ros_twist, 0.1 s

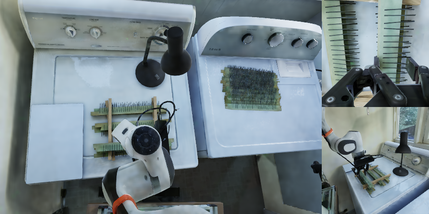R 332 154 53, 2 -1 -100, -99 -11 -2, 47. Camera 278 222 875, 26 -20 -95, 2 -98 21

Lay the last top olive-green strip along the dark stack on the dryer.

twist: {linear: {x: 0.214, y: -0.037, z: 0.147}, angular: {x: -0.24, y: -0.04, z: 0.77}}
gripper: {position: 0.007}
